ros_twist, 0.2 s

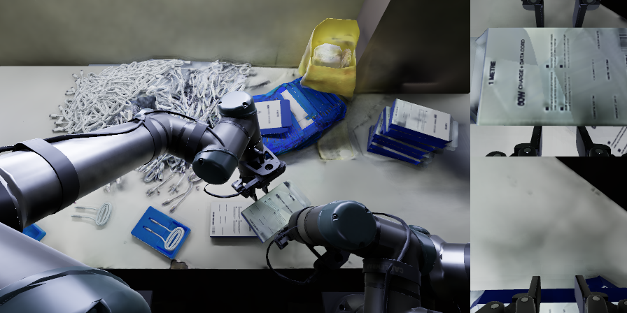R 228 -137 60, 17 13 -98, -59 80 0, 35. L 329 -64 63, -30 -21 -93, -59 80 0, 35. Camera 69 -1 768, 47 1 -88, 1 -100 -1

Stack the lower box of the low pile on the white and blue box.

right_twist: {linear: {x: -0.036, y: 0.122, z: 0.004}, angular: {x: 0.02, y: 0.00, z: -0.75}}
right_gripper: {position: 0.035}
left_twist: {linear: {x: 0.009, y: 0.045, z: 0.003}, angular: {x: -0.02, y: 0.00, z: -0.73}}
left_gripper: {position: 0.035}
